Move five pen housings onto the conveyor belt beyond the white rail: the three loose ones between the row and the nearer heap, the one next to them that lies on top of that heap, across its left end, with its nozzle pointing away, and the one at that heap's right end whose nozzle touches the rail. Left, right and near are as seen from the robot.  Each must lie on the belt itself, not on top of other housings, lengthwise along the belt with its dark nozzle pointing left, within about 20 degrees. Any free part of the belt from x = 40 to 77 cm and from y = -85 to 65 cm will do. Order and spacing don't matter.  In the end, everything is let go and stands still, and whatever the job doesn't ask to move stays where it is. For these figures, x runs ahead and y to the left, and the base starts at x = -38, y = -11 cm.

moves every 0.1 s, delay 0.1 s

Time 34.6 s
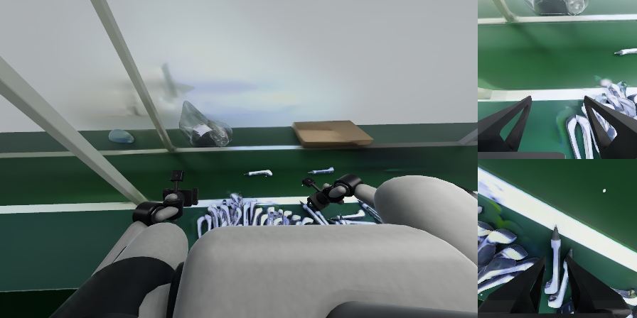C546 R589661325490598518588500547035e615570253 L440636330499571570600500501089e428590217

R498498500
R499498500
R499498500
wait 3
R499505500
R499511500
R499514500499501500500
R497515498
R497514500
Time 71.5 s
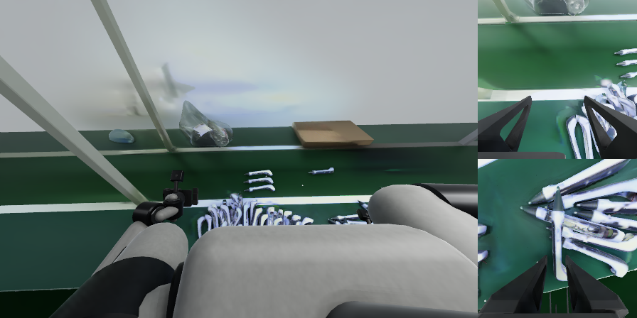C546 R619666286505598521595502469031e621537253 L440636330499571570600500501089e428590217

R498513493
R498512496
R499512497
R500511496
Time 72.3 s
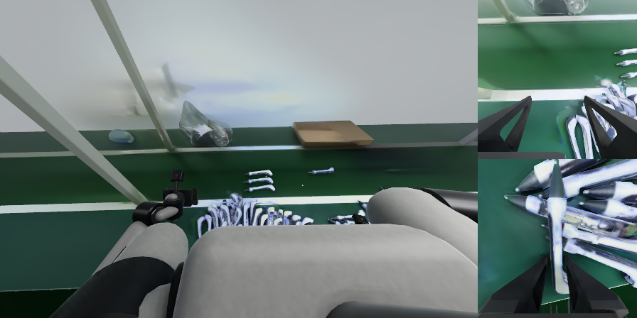C546 R618673285505598520595502469031e621545251 L440636330499571570600500501089e428590217

R499501496499499500495
R499501497499499500492
R500501497499499500495
R499501497499499500492
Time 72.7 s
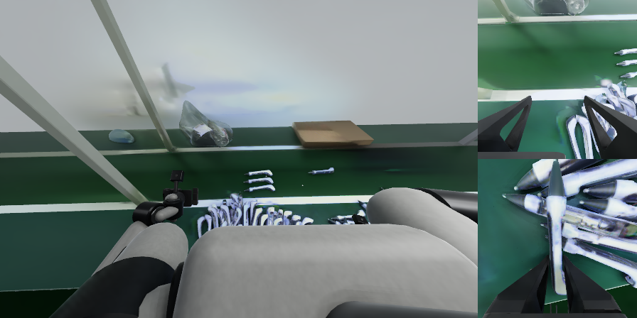C546 R618673285505598520595501469022e621545251 L440636330499571570600500501089e428590217

R499501498499500500492
R499500499500500500492
R499500499500500500493
R500500499500500500495
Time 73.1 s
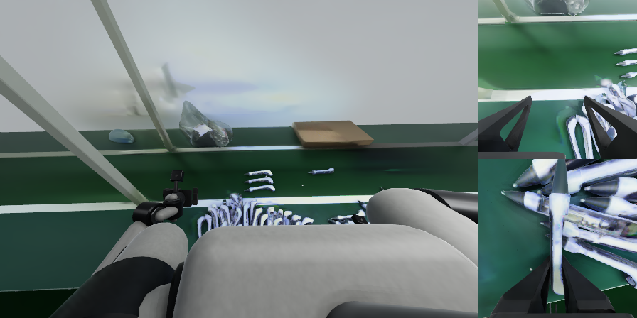C546 R618674284505598519595501470018e621546251 L440636330499571570600500501089e428590217

R500500499500500500495
R500494499500500500506
R500488499
R501479503
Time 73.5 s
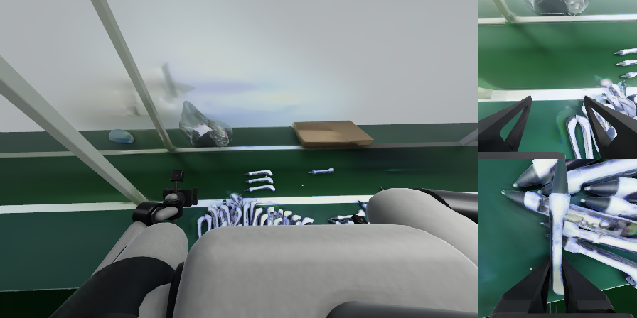C546 R618673283505598519596501471017e621544251 L440636330499571570600500501089e428590217

R503474507
R504467523
R505465531
R504476522
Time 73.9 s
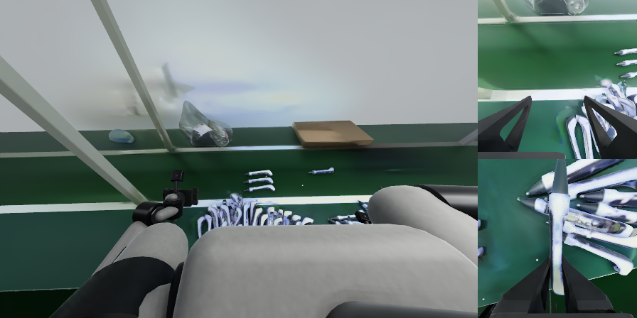C546 R618665286504598518595501470017e621537253 L440636330499571570600500501089e428590217

R504488511
R502495503
R501496502
R500497502
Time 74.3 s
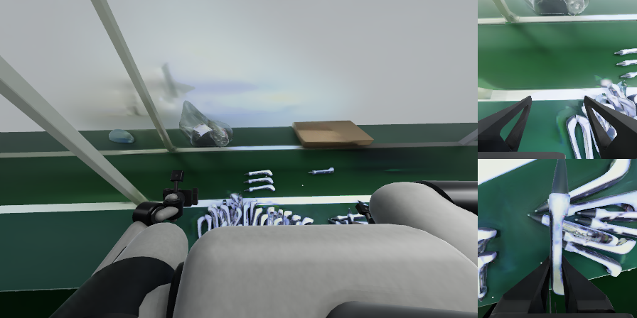C546 R618661290505598520596501471017e621534254 L440636330499571570600500501089e428590217

R500497502
R500497501
R501498501
R501498501
R501499501
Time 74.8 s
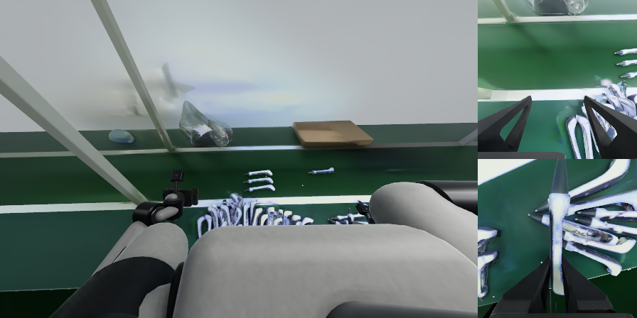C546 R618660290505598520596501470017e621534254 L440636330499571570600500501089e428590217

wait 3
R495499514500492498500
R490498527501484496500
R488498538503479495500
R485501532501480496500
R486501532500480496500
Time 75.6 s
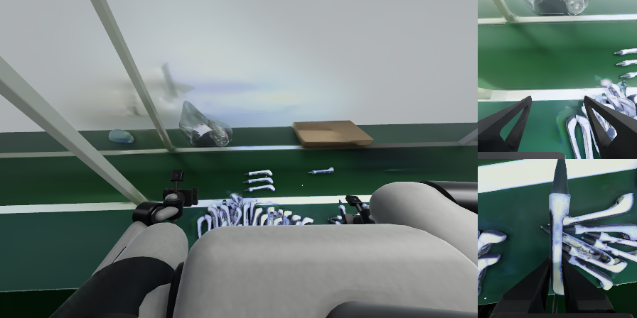C546 R616659301506597522600496491017e621537254 L440636330499571570600500501089e428590217

R486502531500480495500
R486502530501480496500
R484503530501481497500
R484503530500480497500
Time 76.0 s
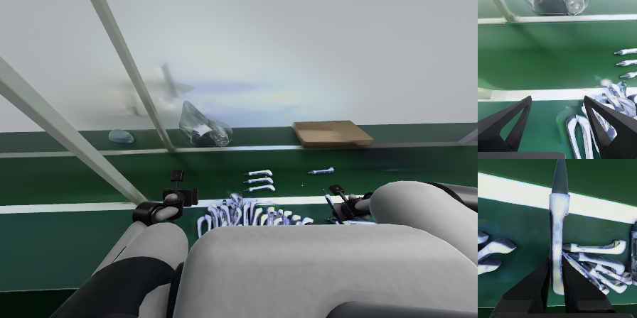C546 R610659315506597524596488523017e621548253 L440636330499571570600500501089e428590217

R484502533501480497500
R484501534502481497500
R486498538502481496500
R486497538502480496500
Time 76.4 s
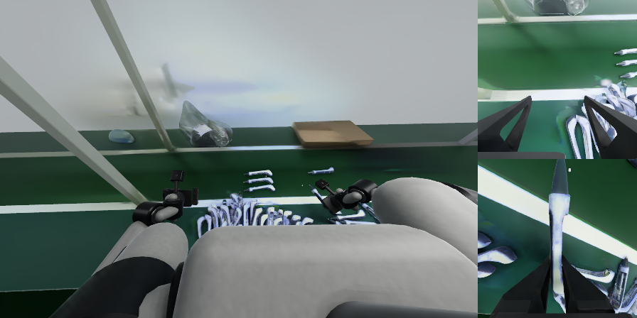C546 R605660325505597525587483547017e619559253 L440636330499571570600500501089e428590217

R485497538502480497500
R485498536501481497500
R487497537502481496500
R486495540503480496500
